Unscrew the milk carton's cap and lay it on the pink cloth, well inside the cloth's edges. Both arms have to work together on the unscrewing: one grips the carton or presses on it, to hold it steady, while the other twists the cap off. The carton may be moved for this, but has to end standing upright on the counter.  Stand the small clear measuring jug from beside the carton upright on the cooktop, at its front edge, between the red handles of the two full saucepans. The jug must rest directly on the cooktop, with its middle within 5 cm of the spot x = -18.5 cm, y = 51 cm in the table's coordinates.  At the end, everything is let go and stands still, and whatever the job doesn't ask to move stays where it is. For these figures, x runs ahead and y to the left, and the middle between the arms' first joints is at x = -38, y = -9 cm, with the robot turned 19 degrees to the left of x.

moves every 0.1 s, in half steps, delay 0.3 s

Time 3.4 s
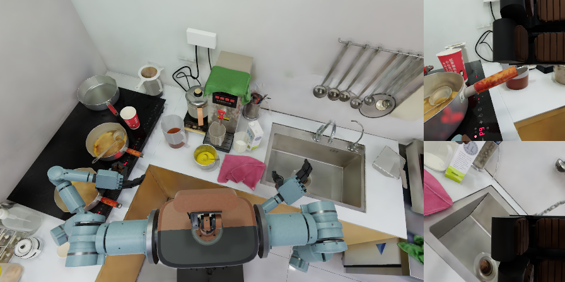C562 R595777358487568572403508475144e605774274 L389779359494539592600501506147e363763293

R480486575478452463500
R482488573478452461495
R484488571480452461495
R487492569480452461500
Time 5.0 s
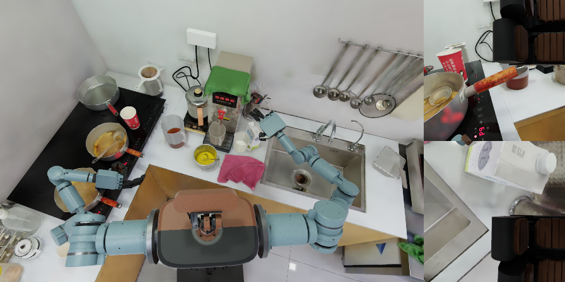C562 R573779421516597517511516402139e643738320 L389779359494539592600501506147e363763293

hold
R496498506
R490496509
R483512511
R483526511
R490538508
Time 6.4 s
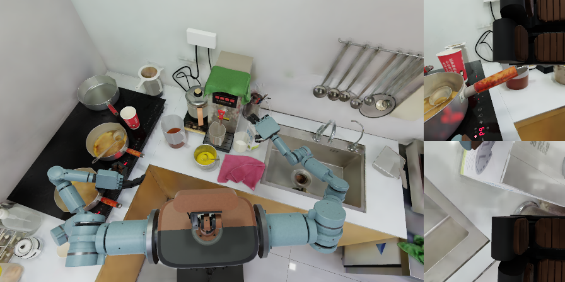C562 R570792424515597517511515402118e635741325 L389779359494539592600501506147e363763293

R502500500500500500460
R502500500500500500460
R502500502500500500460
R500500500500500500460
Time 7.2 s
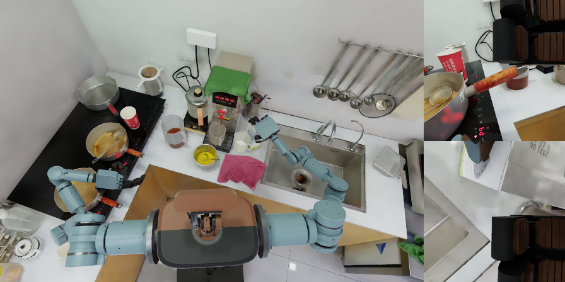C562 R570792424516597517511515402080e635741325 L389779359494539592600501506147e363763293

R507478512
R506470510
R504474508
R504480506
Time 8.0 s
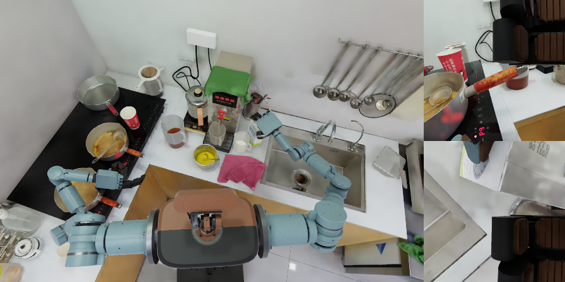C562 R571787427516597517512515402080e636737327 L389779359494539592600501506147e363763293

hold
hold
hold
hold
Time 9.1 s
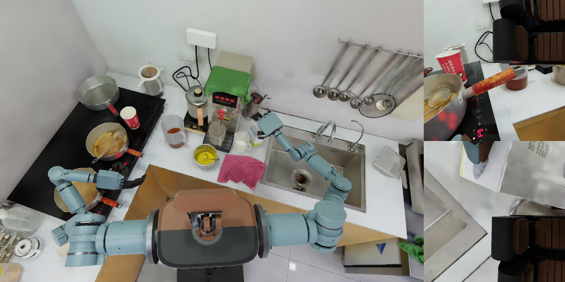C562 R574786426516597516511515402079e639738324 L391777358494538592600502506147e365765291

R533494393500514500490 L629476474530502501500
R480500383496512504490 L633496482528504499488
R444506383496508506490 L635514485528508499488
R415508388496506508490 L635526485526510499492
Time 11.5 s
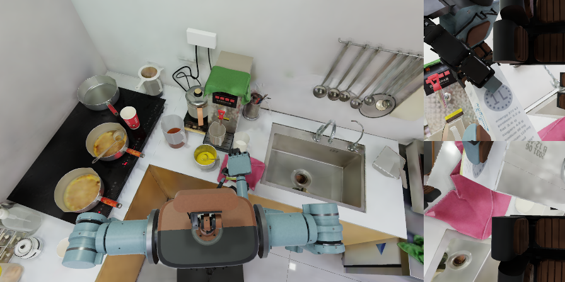C562 R534790372521597509467516407079e596773292 L530802352508463592600500492100e440765271

hold
R500500498
R498500498
R498498496500500500521
R498494494500500500521 Le486508507
R494444504500504500515 Le484510509
R491396514500506500500
R476424543502530500463 L502500510
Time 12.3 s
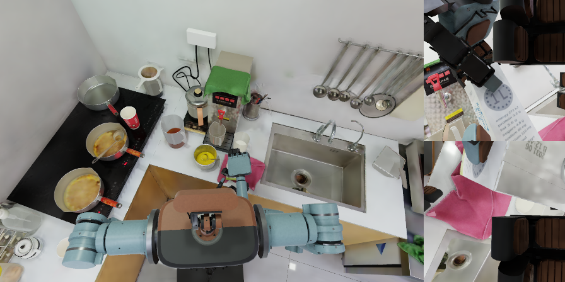C562 R534789371521597509467516407084e594773292 L529802352507463593600500492100e440765271

R467470568504554498468 L501500520500502500500
R467484554504544496485 L500500544
R476488535502526496490 L499500562500504500500
R491496518500512498500 L501498566500506500500e490490586
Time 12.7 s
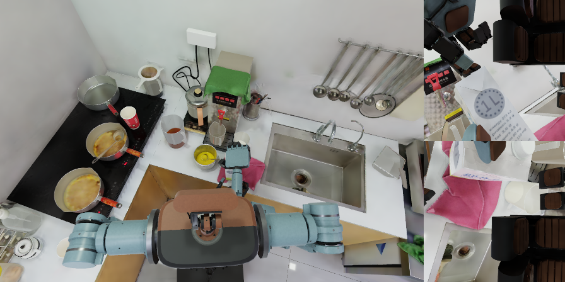C562 R532776378524597506451517414052e581770297 L529802353508463592600500491100e439765274

R498498504 L503498566e492482588
Re505496518 L503500554502502502483
Re507494520 L504502544500500502482
L503504530500498502491
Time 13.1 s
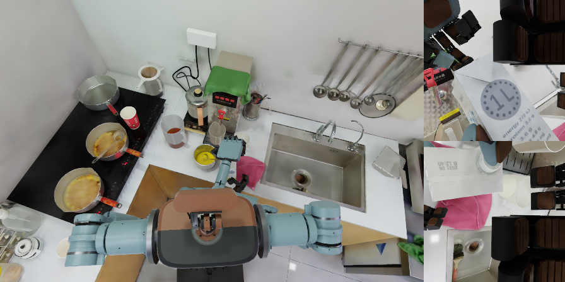C562 R527773384526596504438520424038e565763303 L530802364511463592599499487101e439763287

L501502522500498502495
L497504512498500502460
L494504508500498502460
L494504506500498502460
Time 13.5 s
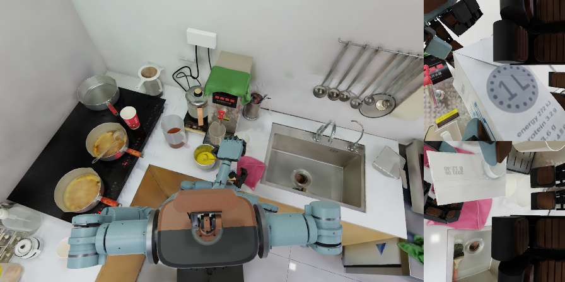C562 R528773385526596503438520424038e565762305 L532802371512462592599500487079e440759297

L494506504500500502460
L494506506500498502460
L494506506500498502460
L496504504
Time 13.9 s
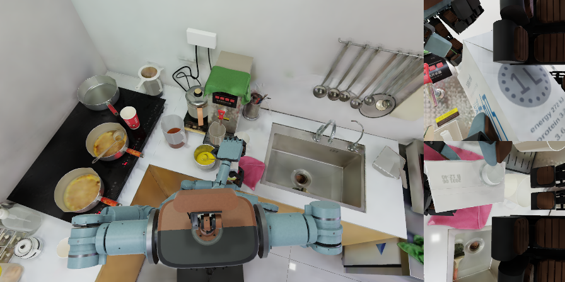C562 R528774384527596503438520424038e565762305 L532802372512462592599500487049e440758298

hold
hold
hold
hold
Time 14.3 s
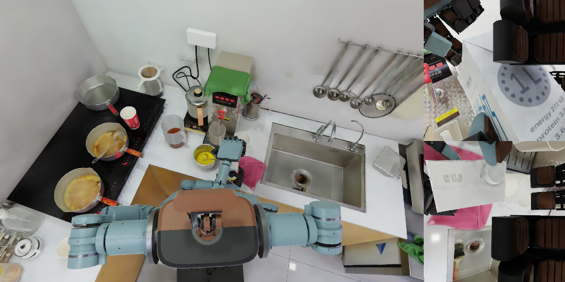C562 R528774384527596503438520424038e566762305 L532802372512462592599500487049e440758298

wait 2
R498506500
R498512498
R500524496
R498534496
R502534496
R504528496e508500506
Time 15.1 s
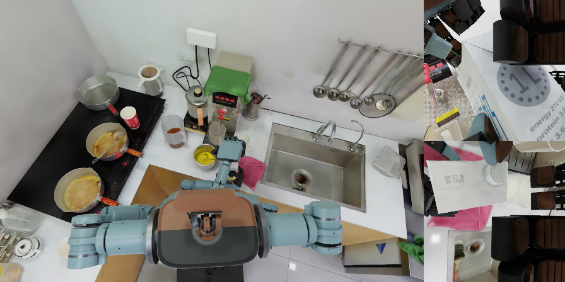C562 R527775384526597503437519424038e566762305 L532802373512462592599500487049e440758299

R504518500e509498512
R504506502
R502502500500500500471
R502502500500500500470
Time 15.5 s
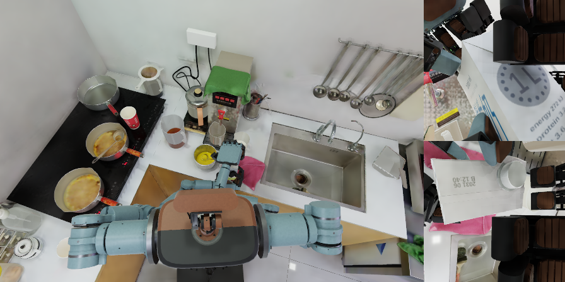C562 R528782383526597503438519424038e567763305 L532802373512462592599500487049e440758299

hold
hold
hold
hold
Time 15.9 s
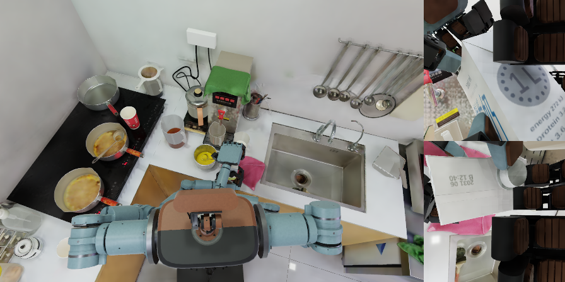C562 R528783384526597503438519424011e568763305 L532802373512462592599500487048e440758299

hold
R500500500498492502500
R498500500496484502500
R498502500494468504500
R498500500492452506500
R502500498492446506500
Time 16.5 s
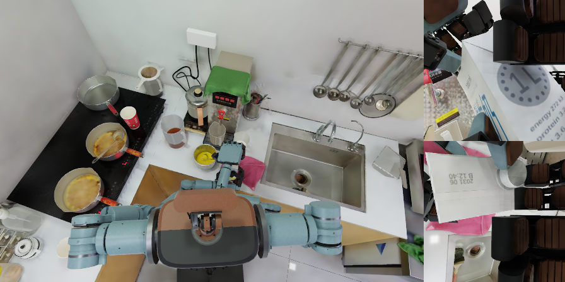C562 R528783384526597503440519423011e569764306 L532802373512462592599500487048e440758299

R504502498492446506500
R504502498490446506500
R504502498490444504500
R506500498492448504500
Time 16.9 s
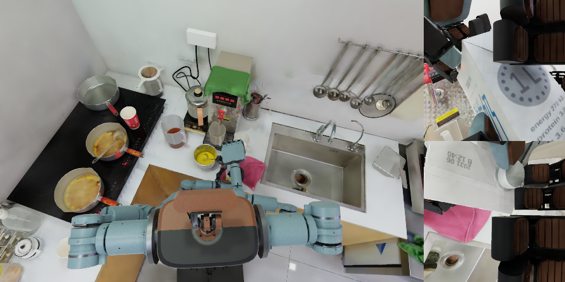C562 R527782383521598506472512405010e591768307 L532802372512462592599500487048e440758299

R508500500492450504500
R508502502494464502500e571460525
R508500504496480502500
R504498502498490500535
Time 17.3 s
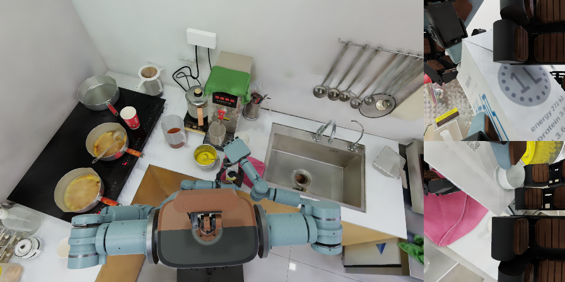C562 R526783382515599506514504401010e614765311 L532802372512462592599500487048e440758299

R504496500500498500535
R502498498502508500517
R500500500502516498500
R496500500504532496500
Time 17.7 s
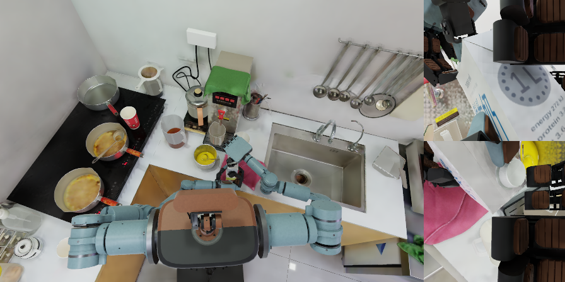C562 R527783382513599505528501404033e622760314 L532802372512462592599500487048e440758299

R498498500508548496500
R492500496508552498500
R492500498508554496500
R492500498510554496500
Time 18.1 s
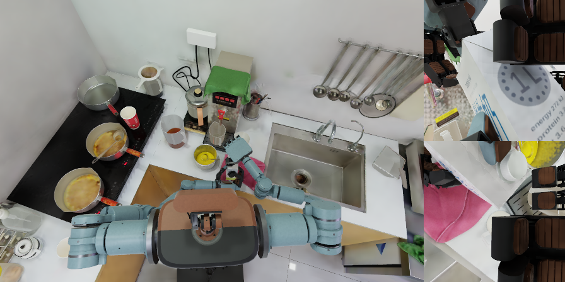C562 R528782383516598506508505400041e614763312 L532802372512462592599500487048e440758299

R492498498510554496500
R494500498508552494500
R496500500508550496500
R496500500506536496496
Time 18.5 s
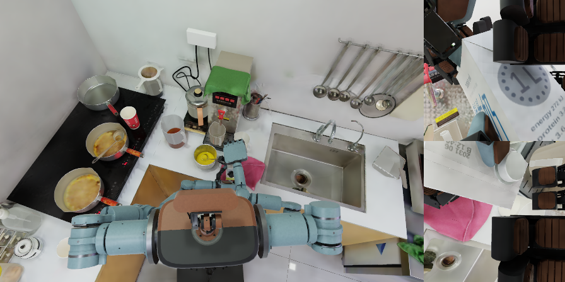C562 R529782384521598506472512405042e593769308 L532802372512462592599500487048e440758299

R496500500504522496500
R498500500502510498469
R498498500500502500470
hold
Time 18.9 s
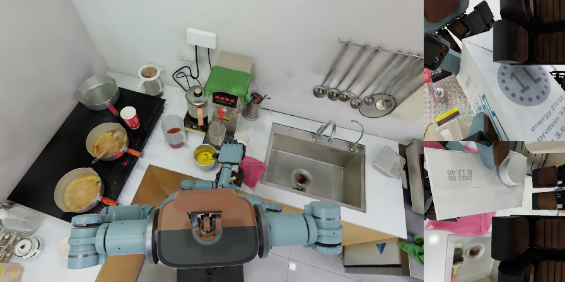C562 R528783383526597503441518421041e571764306 L532802372512463592599500487048e440758299

hold
hold
hold
R500500500498492500500
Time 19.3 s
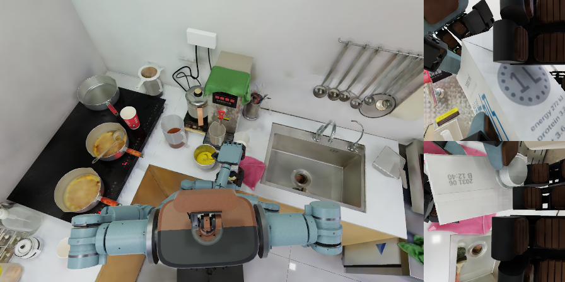C562 R528783384526596503438519424012e568763306 L532802372512462592599500487048e440758299

R500500500498482502500
R498500500494462506500
R498502498490444506500
R502502498490438506500e639514517
R504500498490438506500e643496525
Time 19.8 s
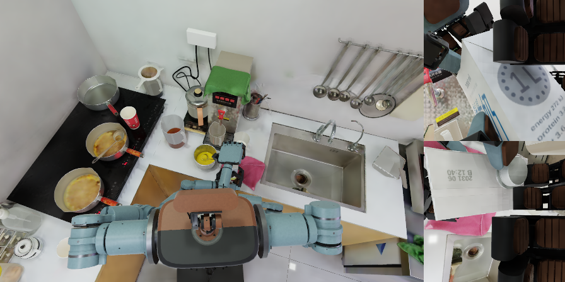C562 R528783383525597503446516417012e575765307 L532802372512462592599500487048e440758299

R506500498490438506500
R506500498490436506500
R506496500492446504500
R508490502494456504500
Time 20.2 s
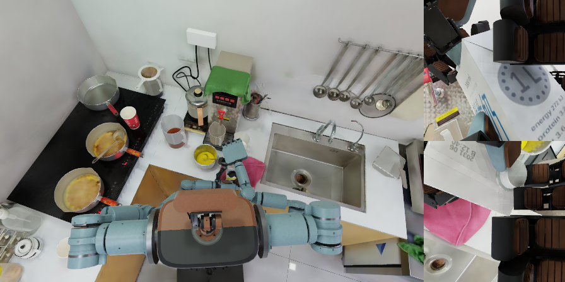C562 R526783383520598505484509402011e599768309 L532802372512462592599500487048e440758299

R504480504496478502500
R504470506
R496476502
R496486502
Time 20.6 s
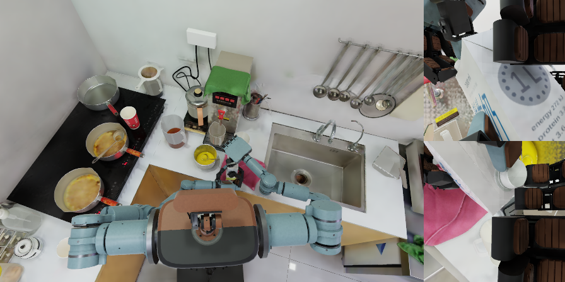C562 R526782382513599505527501404011e622759315 L532802372512462592599500487048e440758299

R498492502
hold
hold
hold
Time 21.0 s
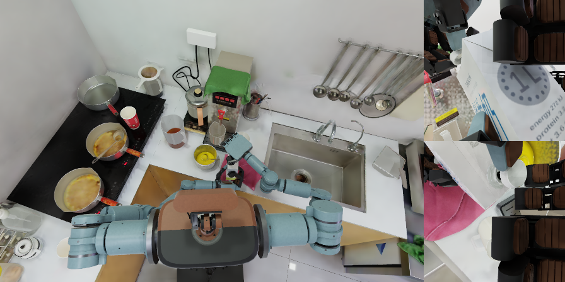C562 R526778383513599505527501404011e623756318 L532802372512462592599500487048e440758299

hold
R504492498500502500500
R508486498502506500500
R518470501502514502500 L498488494
R528458499502520504500 L496480490
R546468498504526504500 L476474459502498500490
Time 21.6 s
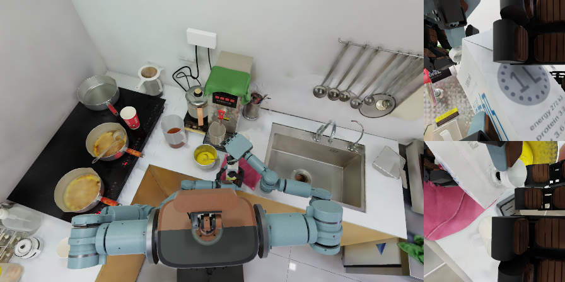C562 R526777383513599505527501404011e623756319 L532802372512462592599500487048e440758299

R562484499506532504500 L455472432502494500490
R570498497506534504500 L434484415502492500490
R572508498504534504500 L414496414502490500490e415546388
R568526497504534504500 L397498443502482500490e419530402
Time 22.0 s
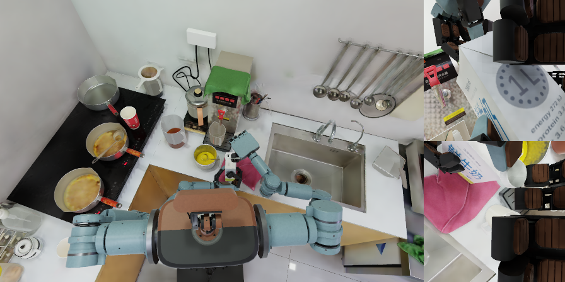C562 R535770383512599506509505400011e623758316 L527798367509464593600500490049e435764288

R560540499506536504500 L383500470500476500490
R546582498504526502500 L376500498500472500490
R530616497502514502500 L377502514500472502490
R520630497500510498500 L379502524500472502490
